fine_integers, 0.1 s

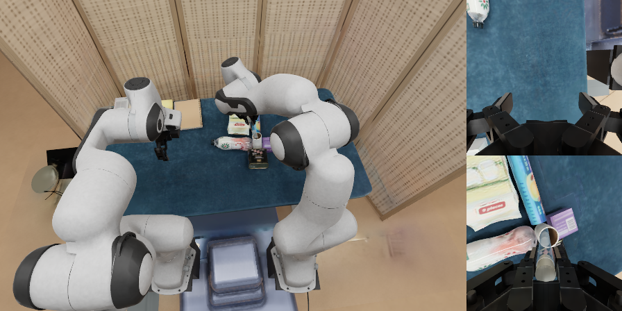R 541 -89 199, -8 -28 -96, -32 -90 29, 19. L 326 244 309, -1 -3 -100, -100 1 1, 85. Camera -196 -1 1126, 51 -1 -86, -2 -100 0
54065,-8948,19920,28095,-4794,-422,1935,32650,24436,30893,21918,-22098,154,8499

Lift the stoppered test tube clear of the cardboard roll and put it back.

53458,-8679,27229,28121,-4782,-633,45,32648,24435,30891,21918,-22098,154,8500
